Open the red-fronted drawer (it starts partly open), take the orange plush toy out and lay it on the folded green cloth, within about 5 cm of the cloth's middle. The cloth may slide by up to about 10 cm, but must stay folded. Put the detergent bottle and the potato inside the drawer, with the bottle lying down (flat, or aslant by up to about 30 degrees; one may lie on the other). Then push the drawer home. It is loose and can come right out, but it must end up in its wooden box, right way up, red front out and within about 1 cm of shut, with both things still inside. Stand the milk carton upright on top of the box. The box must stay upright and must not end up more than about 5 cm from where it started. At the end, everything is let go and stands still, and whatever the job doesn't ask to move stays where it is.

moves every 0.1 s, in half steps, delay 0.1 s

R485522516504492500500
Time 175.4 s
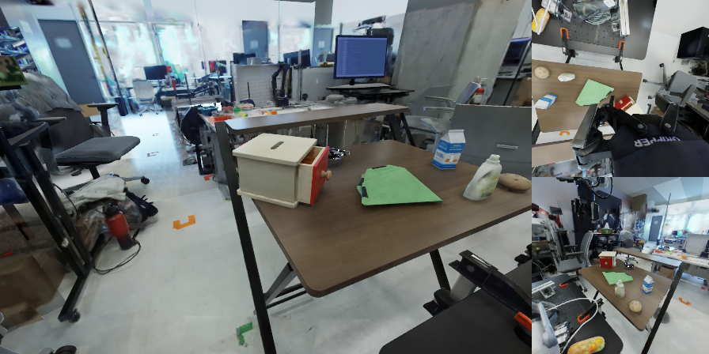C527 R562485321477597489416474452089e627383226

R472544529509484500500
R458564542513476498500
R461560539512478497500
R456562543512478497500
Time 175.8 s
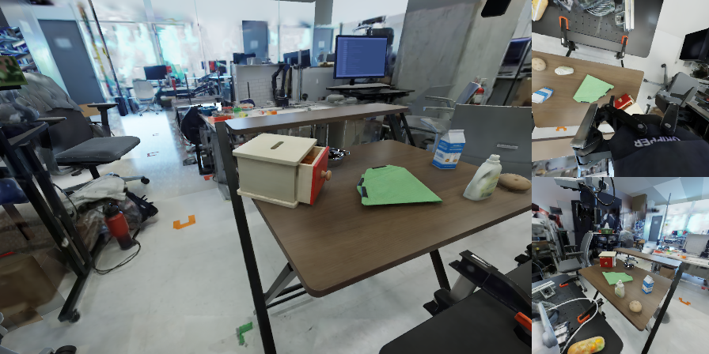C527 R559491324478597491420477445089e624383230

R455560550514474498500
R451564556516472497500
R461552548514476498500
R458556551514476498500
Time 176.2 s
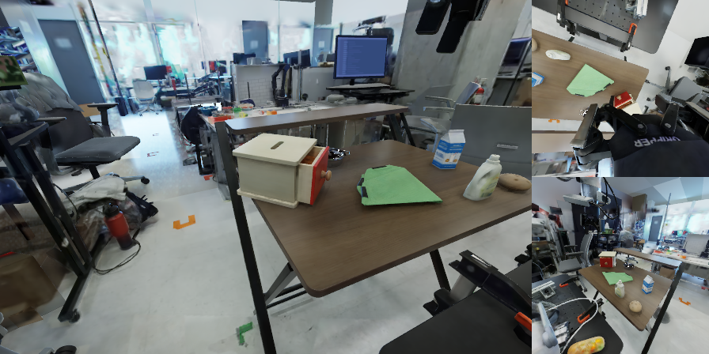C527 R553501330479598495426481435089e619384239

R455558555514474498500
R451564559516470497500
R459554548512476497500
R455558550514476496500
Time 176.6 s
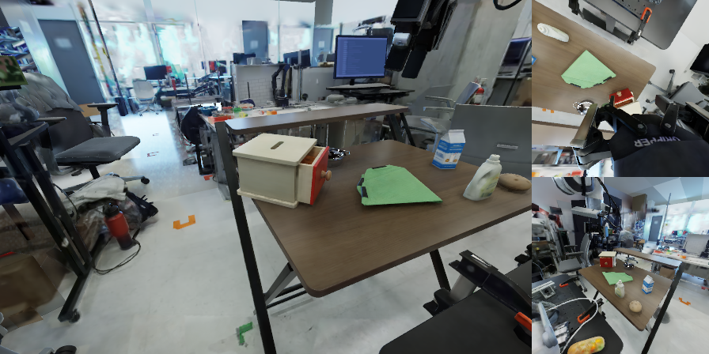C527 R547509335480598499434486426089e613387247

R455560555514474498500
R450564557517472499500
R457556549513476498500
R460552546513478498500
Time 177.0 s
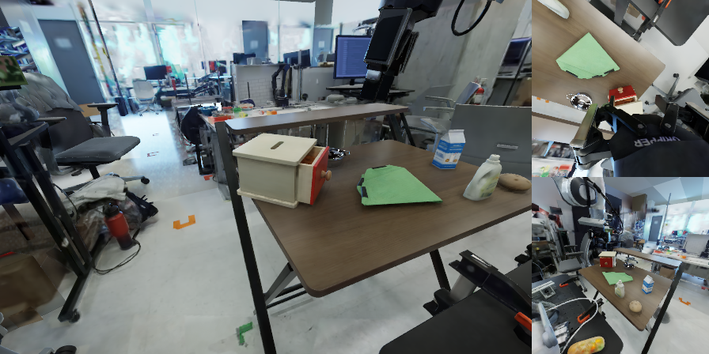C527 R541518341481598503443491418089e607390256

R464542541512480497500
R468536540511482499500
R470530534510484498500
R474524530508486498500
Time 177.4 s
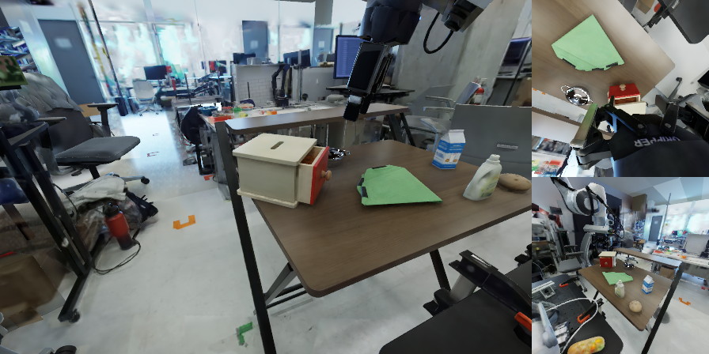C527 R537524346481598506449495414089e603394261

R477520526508488498500
R480516523506488499500
R482516522506490499500
R483514521506490499500
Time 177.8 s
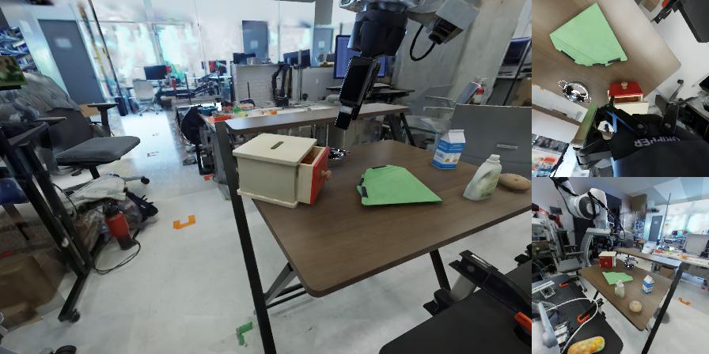C527 R535527348482598507453497412089e601396264

R483514521506490499500
R484512518506492499500
R487508515504492500500
R490504511504494500500
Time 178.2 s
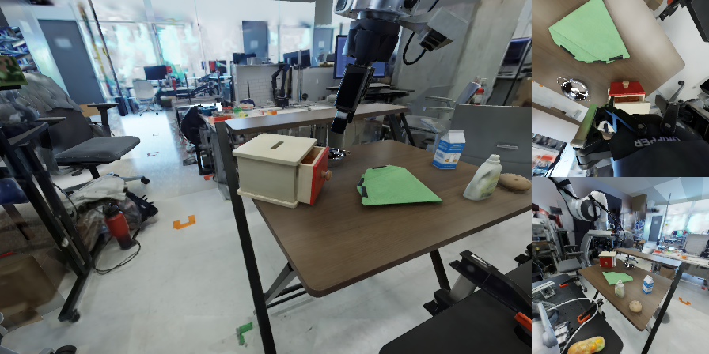C527 R534529349482598508455498411089e600397266

R492500511504494500500
R494498510
R494498510
R494500507
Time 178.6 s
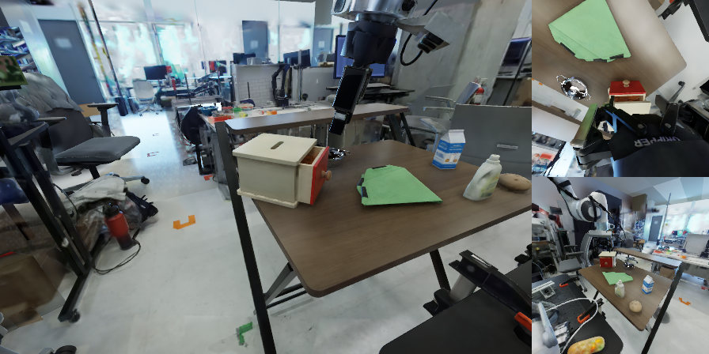C527 R533529350481598508456499410089e599398266

R497502504
hold
hold
hold
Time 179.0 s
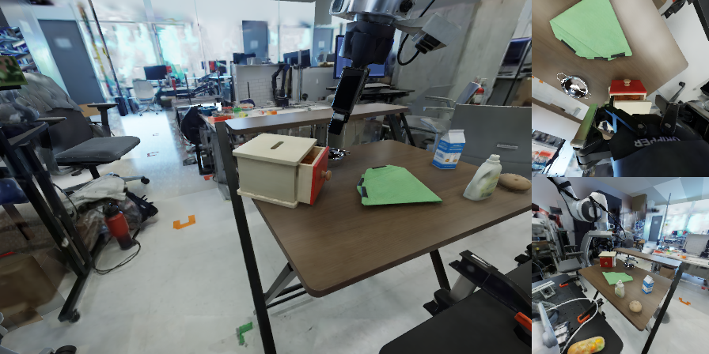C527 R533529350481598509457500410089e599398267

hold
hold
R504528503501502502477
R504558505503502505477
R505560502501502506480
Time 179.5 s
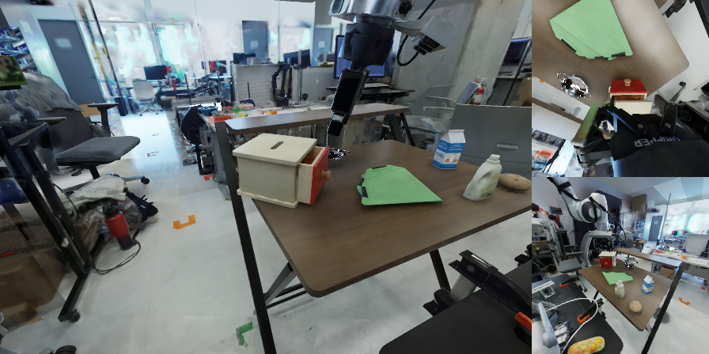C527 R533531351481598510457501410075e598399268

R509576500501502506470
R509576500500502509479
R509560500500502509480
R506554499499502507491
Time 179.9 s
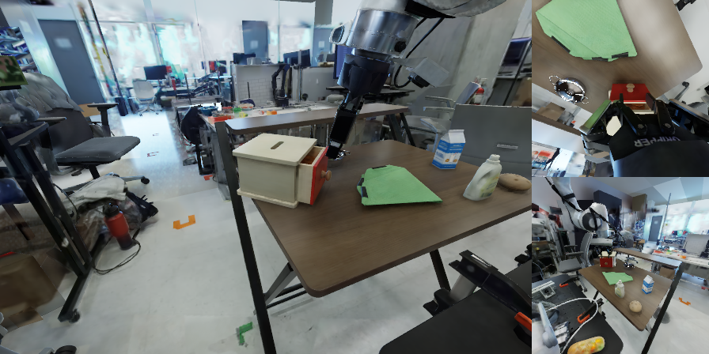C527 R533543352478597511457501410045e596404274

R502546499
R499540498
R496534500
R495528503
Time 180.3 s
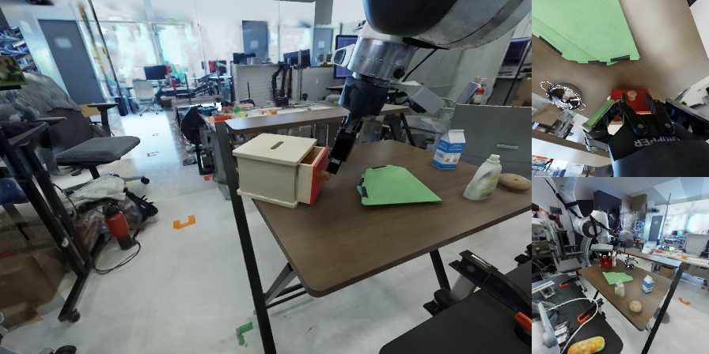C527 R534550351478597511458501409045e595408277

R496524506
R496520506
R498520505
R497518504
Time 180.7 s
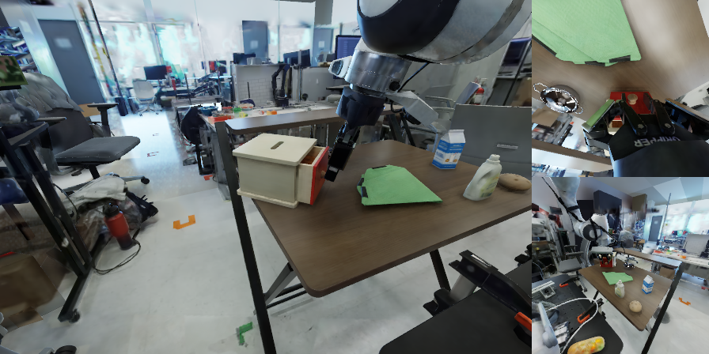C527 R533553352478597512458501409045e594410279

R499512503
R499506503
hold
hold
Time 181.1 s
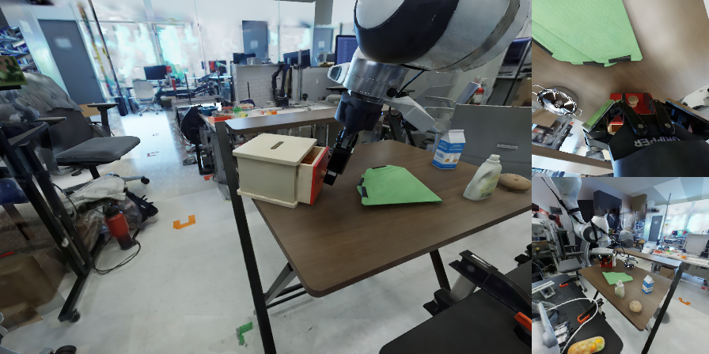C527 R533555352477597511457501410045e594411280

hold
hold
hold
hold
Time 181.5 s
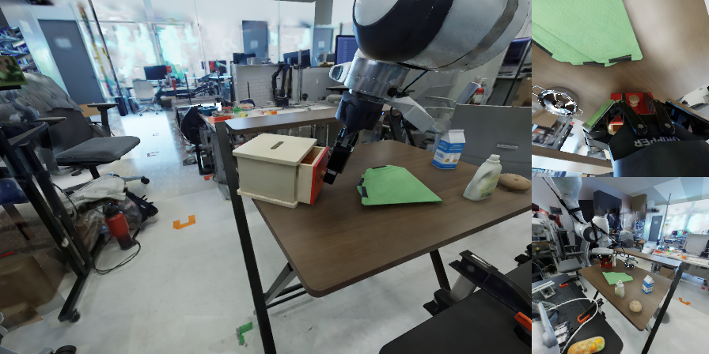C527 R533554352476597511456500410045e594411281

R499502498499500498460
R499502498499500498460
R500500500499500498460
R500500500500500500469
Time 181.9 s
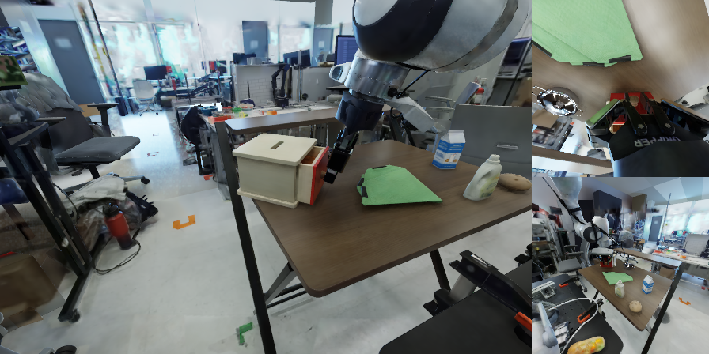C527 R533555352476597511456500410023e594411281

R500500500500500500478
R500500500500500500478
R500500500500500500478
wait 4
R500496500
R500494500
R500494500
R500494500
R500494500
R500494500
R500494500
R500494500
R502494499
R501494497
R501496497
R501496497
R501496497
R501496497
R501496497
R501496497
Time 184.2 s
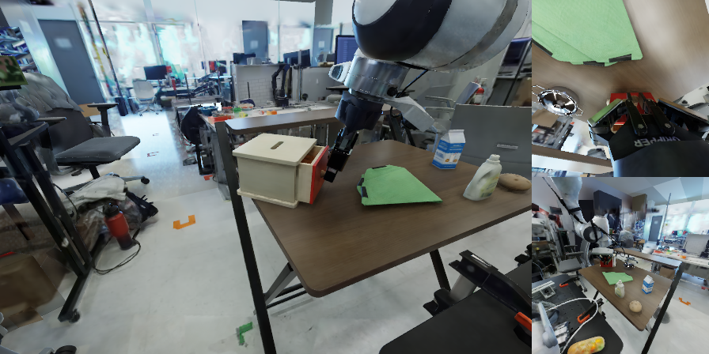C527 R533554353476596511456500410022e594411281

hold
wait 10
R504506498
R507512497
R523512489
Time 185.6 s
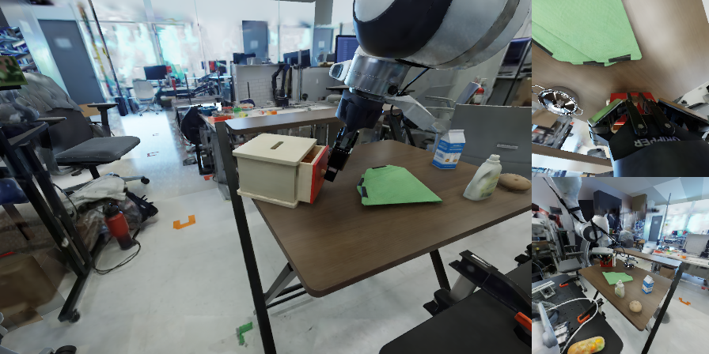C527 R533554352476597511457499410022e595411280

R540510481
R555506476
R564504472
R568502470
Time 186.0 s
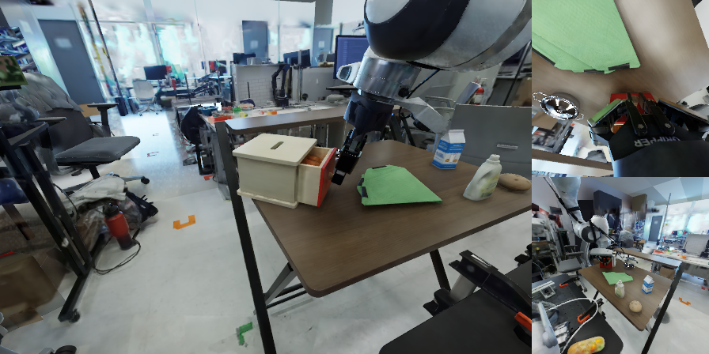C527 R539555349477597510456499410022e597409280

R568500470
R553506477
R540514481
R520512491
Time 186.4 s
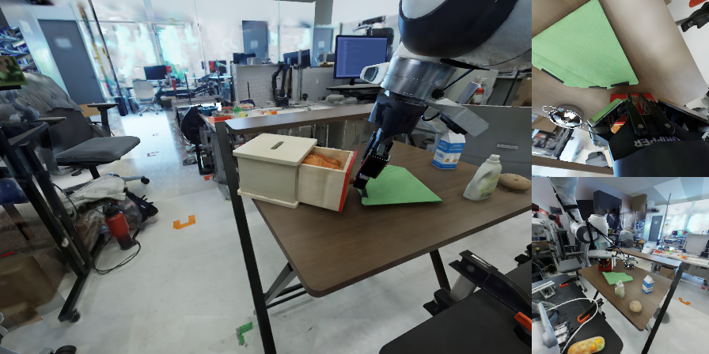C527 R548556345477597510456499410022e601407279

R507510497
R501506502
R499504503
R499504503503498501514
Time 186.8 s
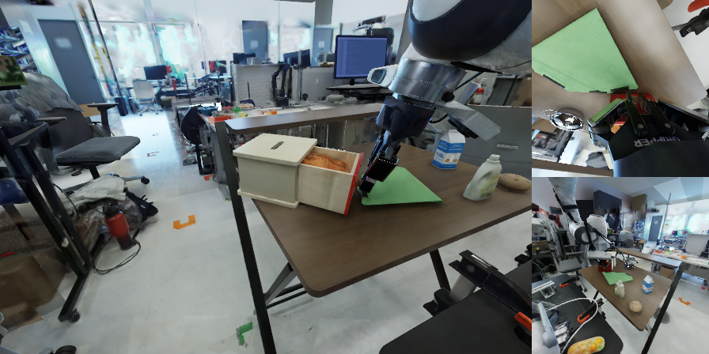C527 R549556344477597510456499410022e602406280

R500504504503498501514
R498504505503498501514
R498504505501500502506
R499506503
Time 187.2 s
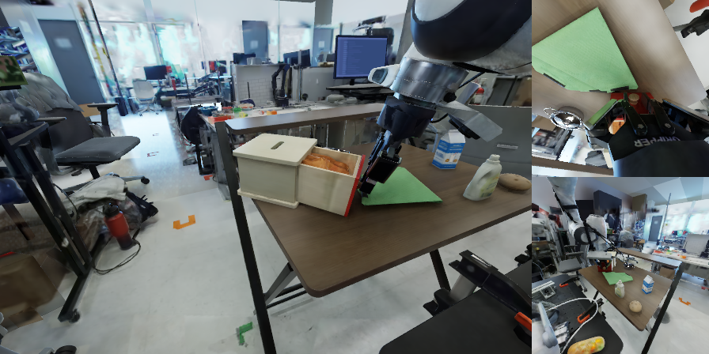C527 R549556344477597511457500410036e603407280

R499506503
R499506503
R496506502
R496504502
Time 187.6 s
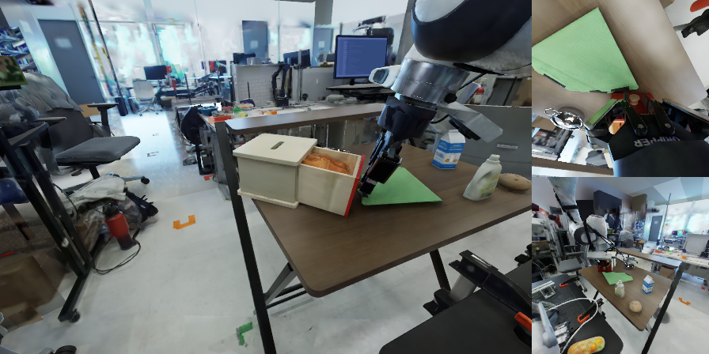C527 R549556344477597511456500410036e603407280

R497502504
R497500504
R512476497500500500519
R526454490500500500519
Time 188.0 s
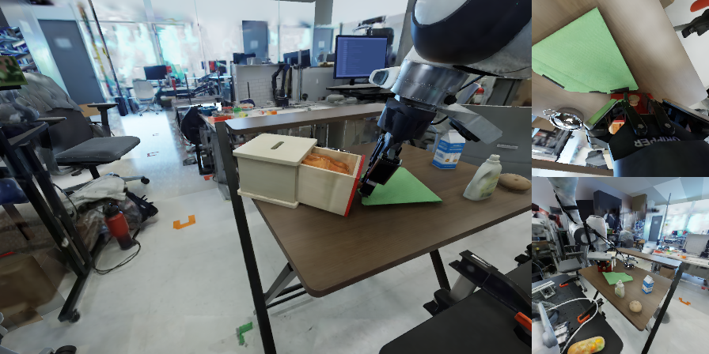C527 R549557344476597511456500410039e604406280

R528416489500500500524
R528382484499500498514
R516362482498498496513
R506354480496498495507
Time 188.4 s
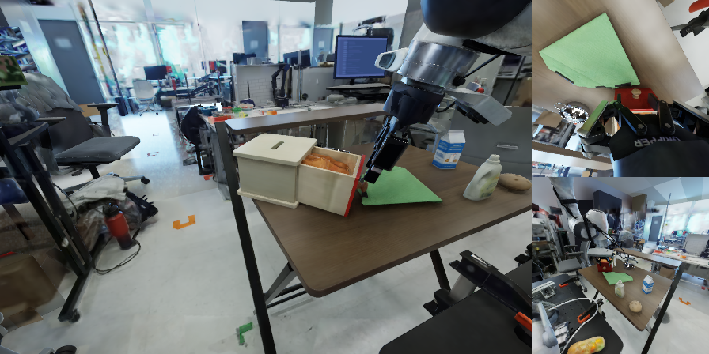C527 R550546346475596513457501410065e606401274

R481382487492500488505
R464416495490502483500
R455448504490504478500
R457472512491504480500
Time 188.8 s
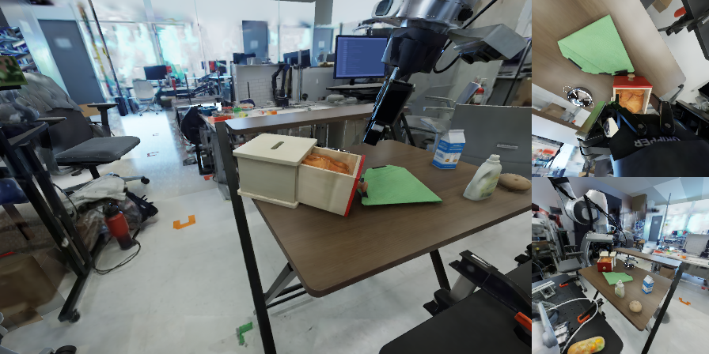C527 R545530346479597509459500409070e607395265

R466484516491506482500
R475494521492506484500
R482498522493506486500
R487500519495504485500
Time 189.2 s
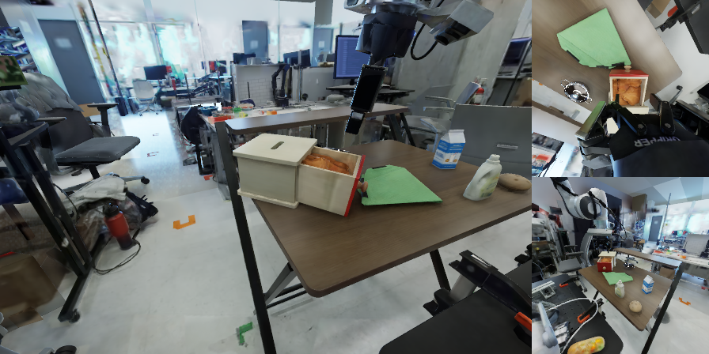C527 R538527348484599506458499409070e604396266

R490500516496504486500
R491498513496504486500
R493498512497504488500
R493496512497504488500
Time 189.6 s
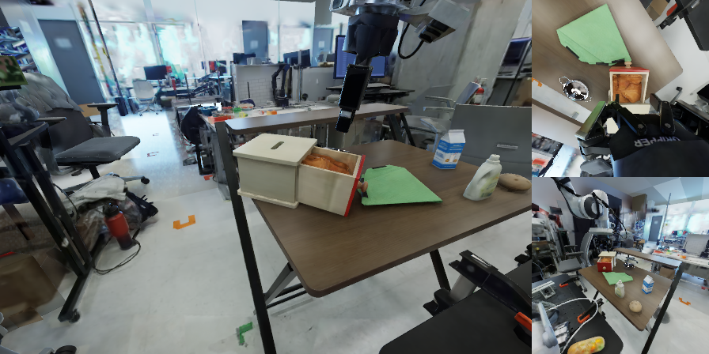C527 R535527350486599505458499409070e602398268

R499498512498504487500
R504498509498506487500
R507500506499506489500
R511500504499504489500
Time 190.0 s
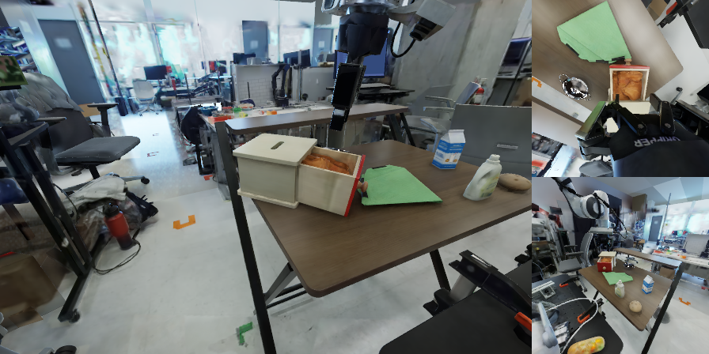C527 R533527351488599504458499409070e601398268

R512500503500504491500
R512500503500504491500
R510498502499504494500
R504498500
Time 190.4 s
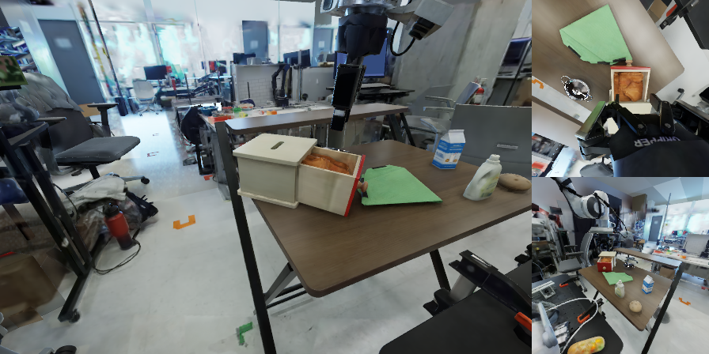C527 R535527351491599504457500410070e600399268

hold
hold
hold
hold
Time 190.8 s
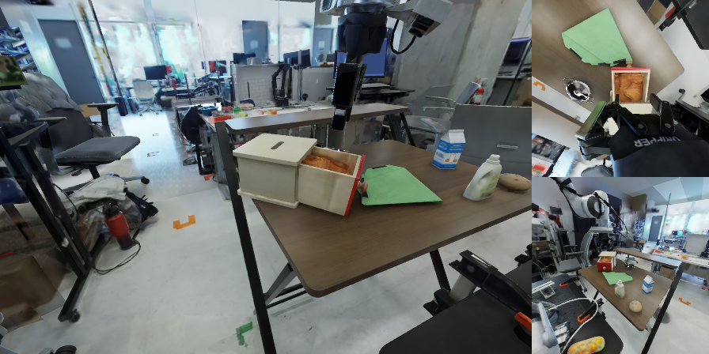C527 R535527351492600504457500410070e600399269

R495528503
R488554503
R483578506
R479590512
R480594514
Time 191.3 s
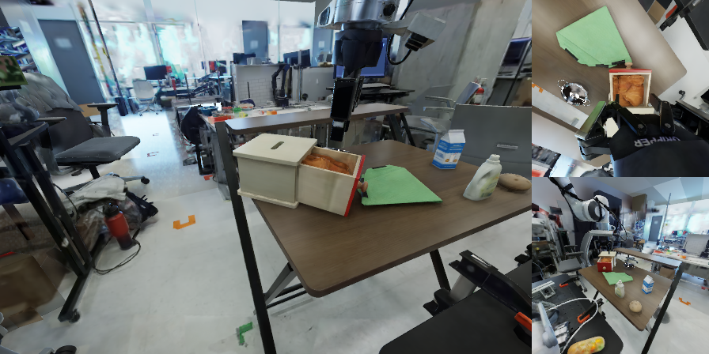C527 R534535350493600502457499410070e597402272

R481588516
R485562516
R487550515
R489540514
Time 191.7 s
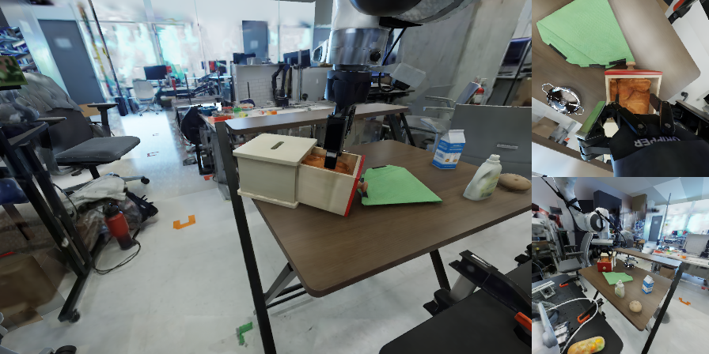C527 R533547351493600502457499410070e594408277

R488536512
R489534510
R491526509
R491516509
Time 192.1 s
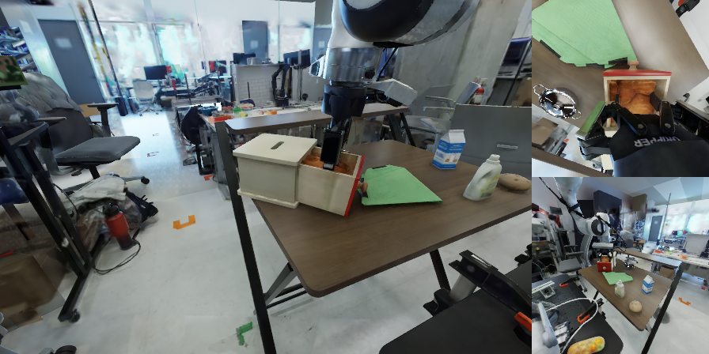C527 R532552351493600502457499410070e592412280

R494506510
R494500510
R494498507
R496498506
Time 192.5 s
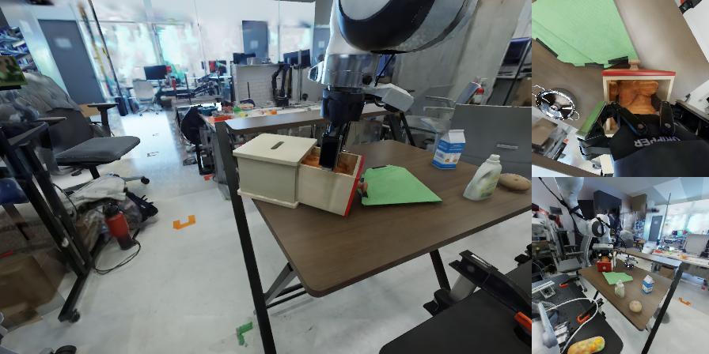C527 R532553352493600503457499410070e591413280

R497500504
R498500501503502501460
R502502499500502500460
R501502497500500500460
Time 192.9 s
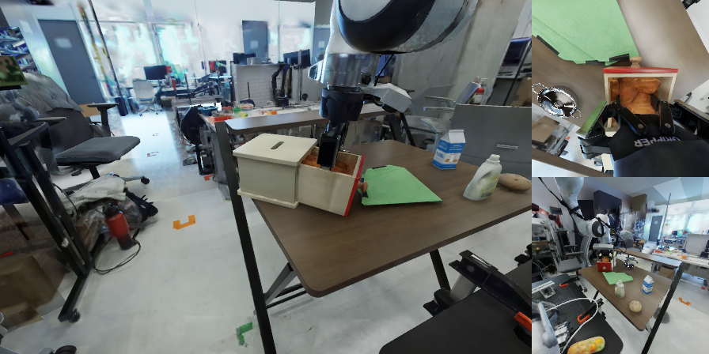C527 R531553353492600504456500410056e591413280

R503500496500500500460
R503500496500500500460
R503500496500500500460
R503500496500500500460
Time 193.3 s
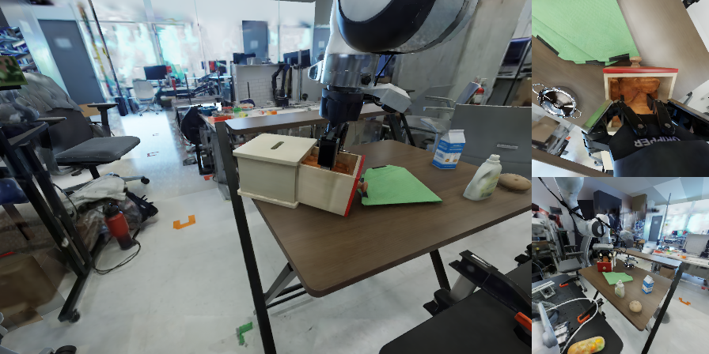C527 R531553353492600504456500410051e591413280

R503500496
hold
hold
hold
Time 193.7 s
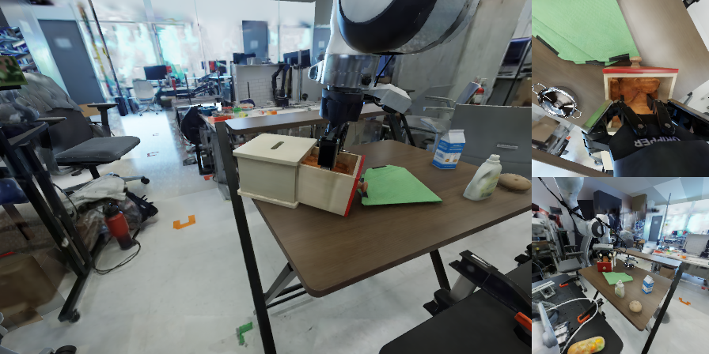C527 R531553353492600504456500410051e591412280

R503494496
R503488496
R505484496
R508480494
R512478492
R514476493
R511478495
R507480497
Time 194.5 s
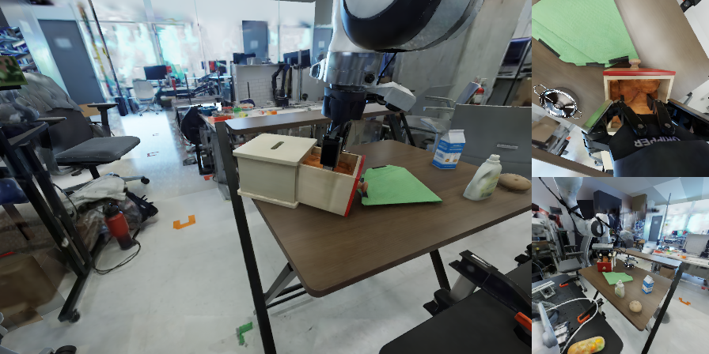C527 R532552352492600504456500410051e592411279

R505482497
R504484498
R504486498
R504490498
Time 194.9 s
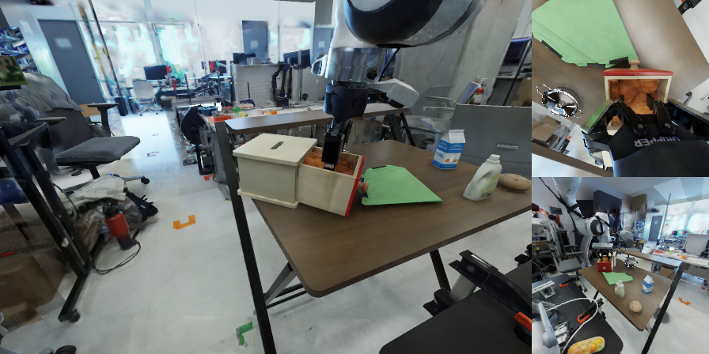C527 R533550352492600505456501410051e592410279

R504496498
hold
hold
hold
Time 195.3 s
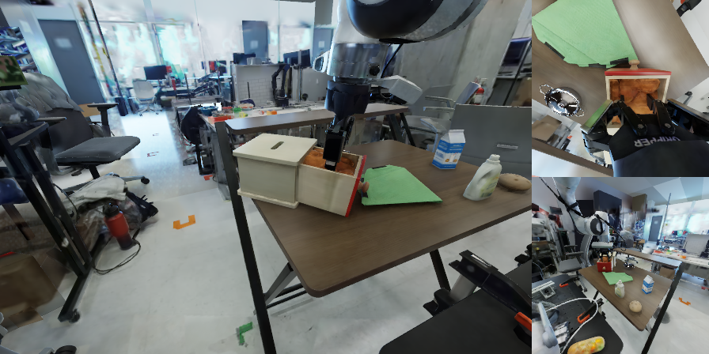C527 R533550352492600505456501410051e593410278

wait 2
R496500500
R496500500
R496500502
hold
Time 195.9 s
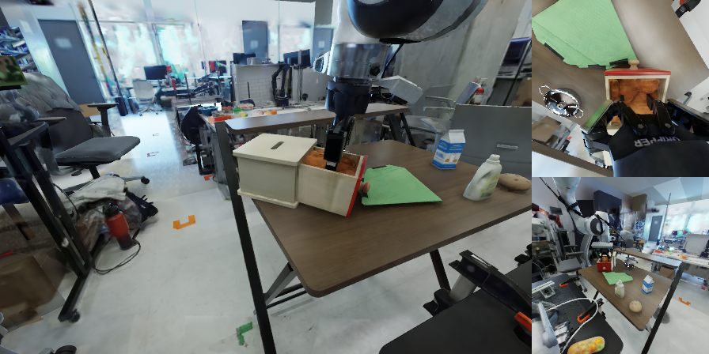C527 R533550351492600504456500410051e593410278

hold
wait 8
R500482500
R502462499
R505436496
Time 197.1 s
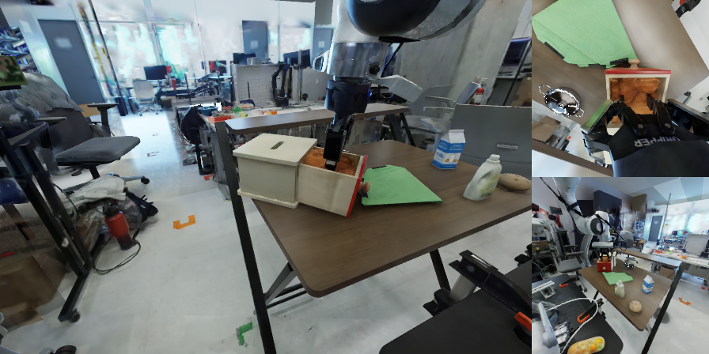C527 R533549352492600504456500410051e594409278

R508414494
R511402490
R513396490
R515396486
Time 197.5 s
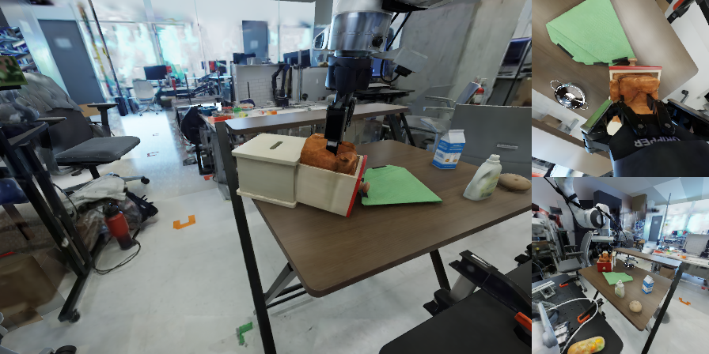C527 R533537353492600503456500410051e596404273

R519396484
R540390490502498499490
R560384496499496498490
R586384504498492496490
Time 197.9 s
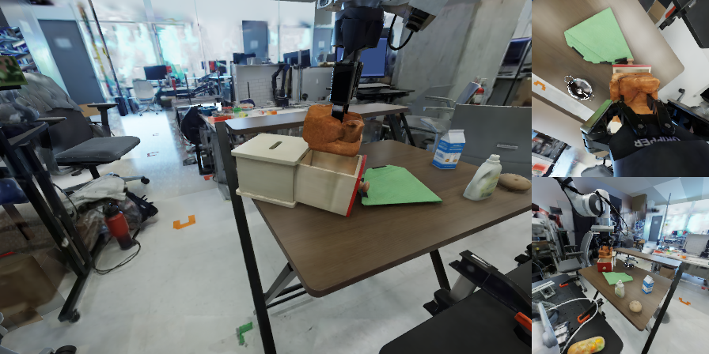C527 R536520353492600503457500410051e602397267

R601386512500488496490
R604408513500486496490
R599430513500486496490
R590450513500488496490
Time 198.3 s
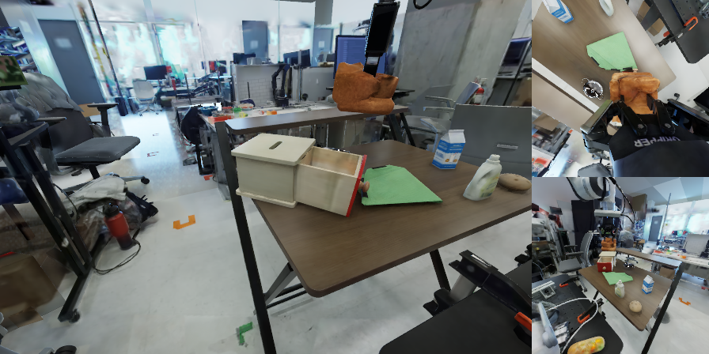C527 R550504357494600502464500407051e608392261

R588482513500486496490
R589506515499484494490
R569514509500488496490
R556540507500488496490
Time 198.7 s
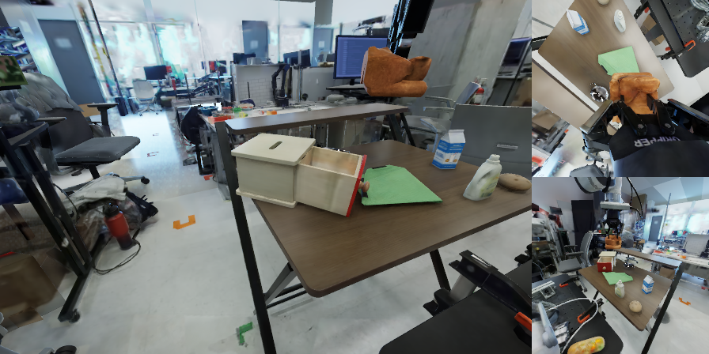C527 R563502360496600501471499404051e612391259

R547562506500488496490
R542574509502488495490
R534592515503490496490
R527600516505492496490
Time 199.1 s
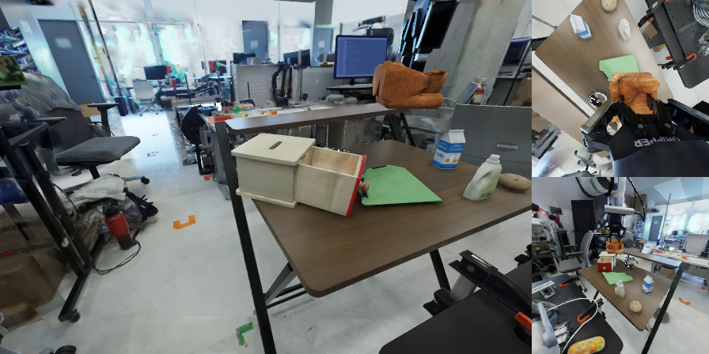C527 R568510359498600498477497403051e612392262

R524606517505492496490
R517578516506494495490
R514578515506496495490
R511582515507496497490
